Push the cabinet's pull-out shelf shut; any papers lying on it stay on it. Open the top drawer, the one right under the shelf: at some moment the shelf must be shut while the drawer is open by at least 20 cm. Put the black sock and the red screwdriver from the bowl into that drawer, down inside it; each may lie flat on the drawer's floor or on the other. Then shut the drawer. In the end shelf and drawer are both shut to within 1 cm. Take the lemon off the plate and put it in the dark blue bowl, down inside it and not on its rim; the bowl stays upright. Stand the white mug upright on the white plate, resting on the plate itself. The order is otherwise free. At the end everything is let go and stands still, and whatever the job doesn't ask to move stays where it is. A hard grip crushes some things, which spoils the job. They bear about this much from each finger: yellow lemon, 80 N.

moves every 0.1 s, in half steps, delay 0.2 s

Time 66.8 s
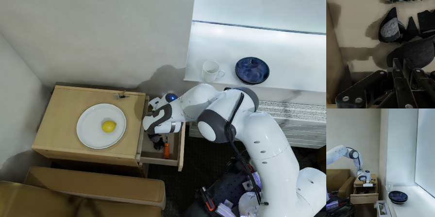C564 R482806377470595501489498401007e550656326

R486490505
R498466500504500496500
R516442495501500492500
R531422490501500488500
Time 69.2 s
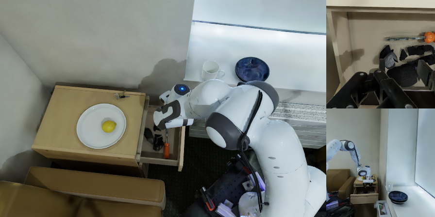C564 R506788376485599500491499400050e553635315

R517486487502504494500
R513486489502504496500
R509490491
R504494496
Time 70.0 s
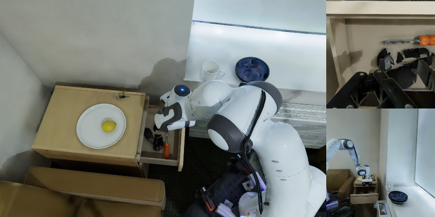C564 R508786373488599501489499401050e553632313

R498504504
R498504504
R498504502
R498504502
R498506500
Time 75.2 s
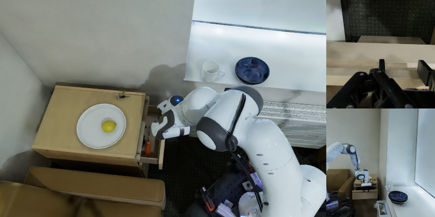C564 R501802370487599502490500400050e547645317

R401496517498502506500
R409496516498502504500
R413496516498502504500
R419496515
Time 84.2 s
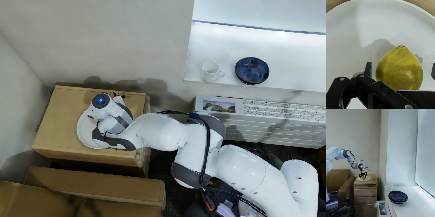C564 R428775361488599508542512410084e526660297

R490508503500502506460
R494506502502500504460
R496504502502500502460
R500502500500498500460
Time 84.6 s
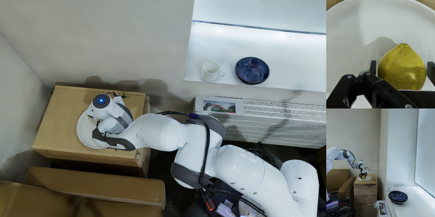C564 R427776362486599508541514410064e526661297

R502504498500500500460
R502504498500500500460
R502502498500500500460
hold
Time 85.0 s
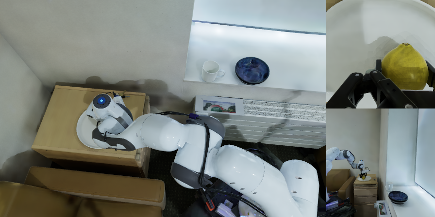C564 R427776362485599508541514410059e526660297

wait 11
R504478500
R508456499
R526416506500502498490
R549380511498506498490
R575378517498510496490
R597390518496514494490
R613414513493516492490
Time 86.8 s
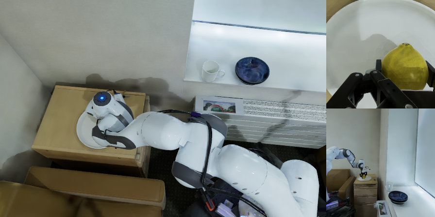C564 R429767365484598509539515409059e528655297

R598440504493514492490
R598452504494514494490
R601458505494516496490
R607458513496518496490
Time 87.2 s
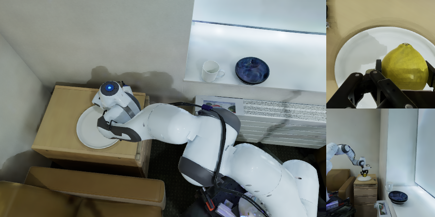C564 R441760368487599509533513406059e533644296

R589458510496514496490
R591456510496516498490
R591454510496518498490
R599454514496520498490
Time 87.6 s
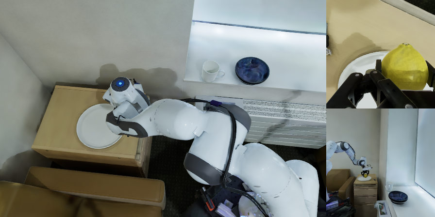C564 R453759371490599508527511404059e537637296

R583456511496516498490
R585456510496518500490
R589456512496518500490
R597456516496520500490
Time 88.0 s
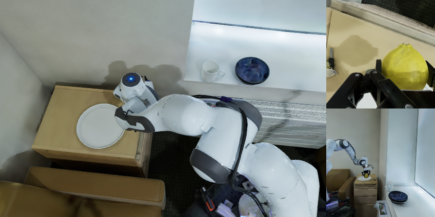C564 R465757374492599508520509402059e541632296

R581458511496518500490
R583456511496518500490
R585456510496518500490
R593456514496520500490
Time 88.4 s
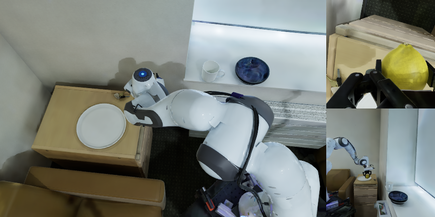C564 R477755378493600507512508401059e545627297

R577458509496518500490
R579458511496520500490
R581458511496520500490
R591458514494522500490
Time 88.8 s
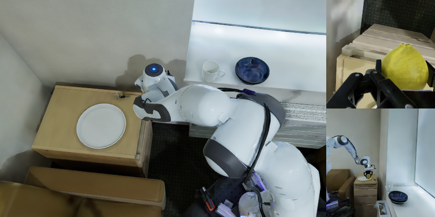C564 R489754381495600506505507400059e549624297

R575460509494520500490
R577458509494520500490
R581458509494520500490
R589456510494522500490
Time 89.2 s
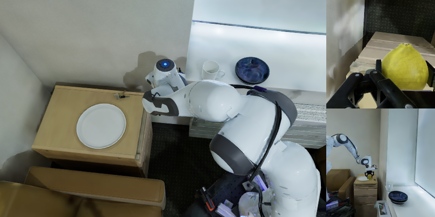C564 R500752385496600506498506400059e553621298

R574460505494520500490
R577458507494520500490
R579458507494520500490
R587458510492520501490
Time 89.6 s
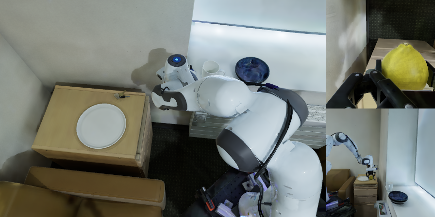C564 R513750389497600505489505401059e558618299

R573462507492518501490
R575460509492516501490
R577460513494516500490
R587460516494516500490
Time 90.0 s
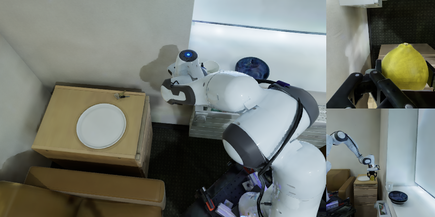C564 R523749392498600504482504402059e561616299

R573462511494514500490
R575462511494512500490
R577462515494510500490
R585462518494510500490
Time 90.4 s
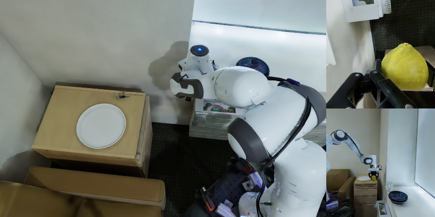C564 R535747396499600504475503403059e564615301

R571464513494508500490
R573464517494508500490
R574464521494510500490
R582464527494510500490
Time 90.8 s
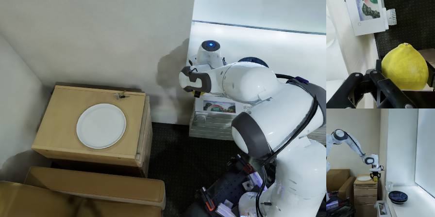C564 R547746401500600503469503405059e567615303

R566464524494508500490
R568464530494506502490
R568464534494506502490
R577464541494508502490
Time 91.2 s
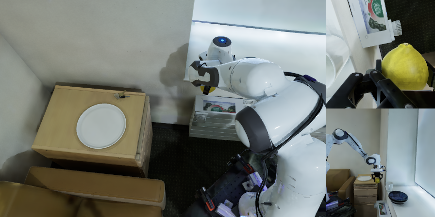C564 R559745404501600502465502406059e570615305

R563466536496508502490
R565470540496506500490
R567474544496506500490
R574476551496506500490
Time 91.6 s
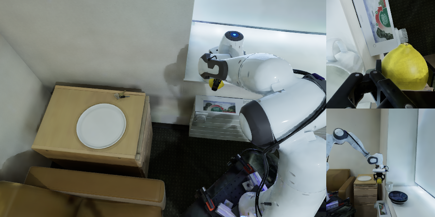C564 R569743408500600502462502407059e573615307

R561480544496506500490
R565480548496506500490
R567480550496504500490
R576478555496504500490
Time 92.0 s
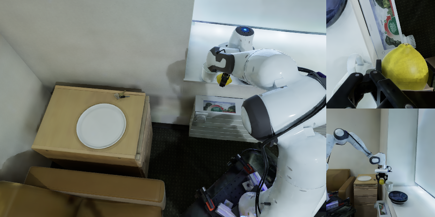C564 R579742414500600502459502409059e575617310

R563478548496504500490
R567478550496504500490
R568478552496504500490
R576478557496506500490
